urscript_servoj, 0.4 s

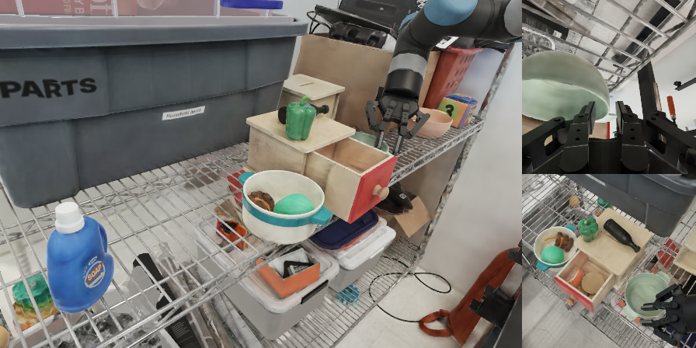R joints -219 -23 41 -65 -75 13, 654 -271 63, -34 61 -72, -85 -52 -4, 26. Camera 360 371 346, 62 -60 -51, -65 -75 9
servoj([-3.8196, -0.4097, 0.7097, -1.1389, -1.3016, 0.2278])
rq_move(177)

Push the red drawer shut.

servoj([-3.8184, -0.6880, 1.0291, -1.3260, -1.3565, 0.0976])
rq_move(176)
